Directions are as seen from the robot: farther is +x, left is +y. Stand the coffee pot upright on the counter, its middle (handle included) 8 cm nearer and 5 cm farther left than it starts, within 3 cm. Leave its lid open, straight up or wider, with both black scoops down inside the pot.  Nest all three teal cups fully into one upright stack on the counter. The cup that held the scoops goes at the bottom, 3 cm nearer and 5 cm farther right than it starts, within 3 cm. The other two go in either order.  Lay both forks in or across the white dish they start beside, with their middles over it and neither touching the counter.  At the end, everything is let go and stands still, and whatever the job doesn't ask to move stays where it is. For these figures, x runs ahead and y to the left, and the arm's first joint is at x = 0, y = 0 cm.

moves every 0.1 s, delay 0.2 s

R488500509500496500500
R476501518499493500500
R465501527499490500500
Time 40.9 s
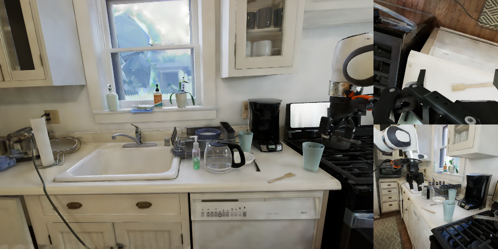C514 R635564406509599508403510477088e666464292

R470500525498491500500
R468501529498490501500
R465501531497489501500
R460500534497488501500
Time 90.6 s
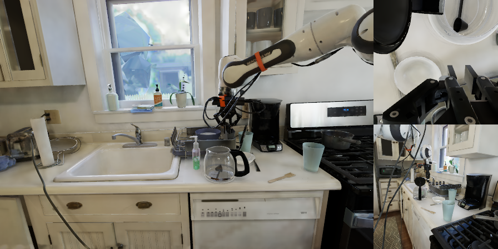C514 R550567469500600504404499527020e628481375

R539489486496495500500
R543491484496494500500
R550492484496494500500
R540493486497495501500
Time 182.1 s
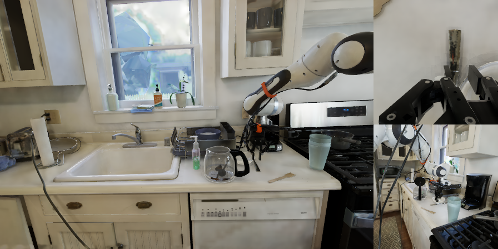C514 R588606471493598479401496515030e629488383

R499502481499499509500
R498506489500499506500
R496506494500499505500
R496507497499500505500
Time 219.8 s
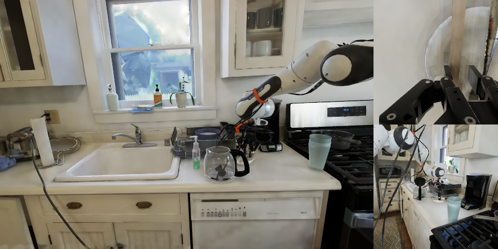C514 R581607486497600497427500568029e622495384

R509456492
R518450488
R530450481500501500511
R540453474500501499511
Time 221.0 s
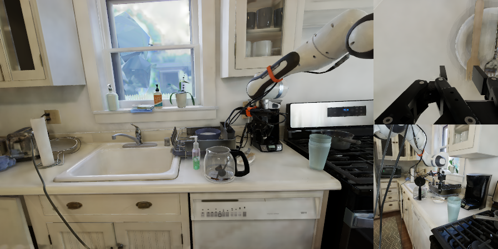C514 R592586478497600495428502569041e630479374

R499497503
R499498502
hold
hold
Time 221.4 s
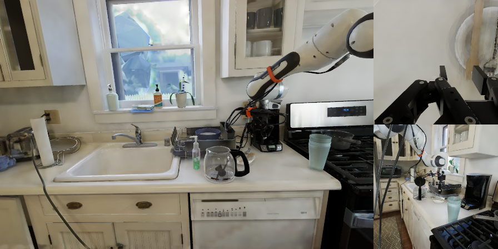C514 R592585479497600496427501569041e629479374

hold
hold
hold
hold
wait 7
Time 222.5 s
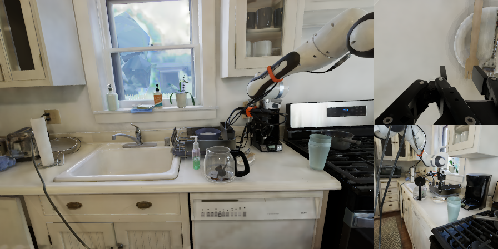C514 R592585479497600497428500569041e629479373

hold
hold
hold
hold
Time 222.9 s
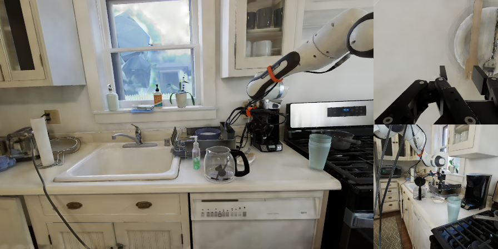C514 R592585479497600497428500569041e629479373

done
